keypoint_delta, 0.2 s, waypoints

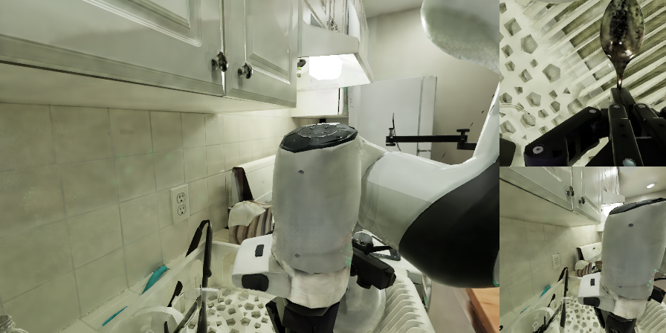R 67 345 293, 1 98 18, 59 14 -80, 6. Camera 401, 0 17 99, 100 2 0

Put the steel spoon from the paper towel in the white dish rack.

R500500500503501497497499504
